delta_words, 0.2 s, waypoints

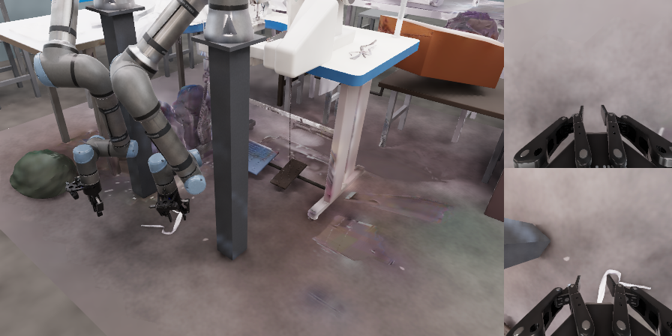R -296 1097 1258, 14 99 8, -99 14 -4, 57. L -665 1128 1333, -1 100 -1, -63 0 78, 40. Camera 1213, 1 55 83, 100 -2 0

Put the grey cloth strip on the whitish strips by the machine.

R left 23 down 61 away 54 tipnear 3 cw 10 tipleft 7 close 1 L tipaway 0 close 1
